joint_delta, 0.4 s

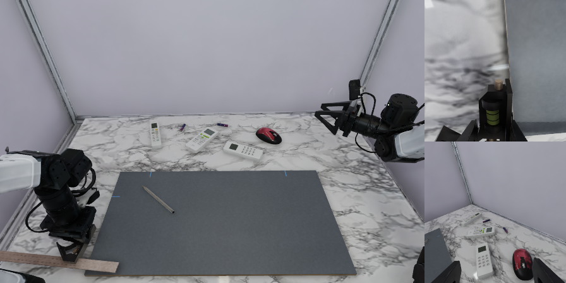R joints -5 108 49 59 -59 12, 453 -301 211, 60 80 1, 79 -59 -19, 67. L joints -12 76 39 -56 1 -4, 174 357 48, -4 -1 -100, -15 -99 1, 29. Camera -186 36 656, 76 -2 -65, -3 -100 -1

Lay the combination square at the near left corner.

R500500500500500500501 L513481461540492450471
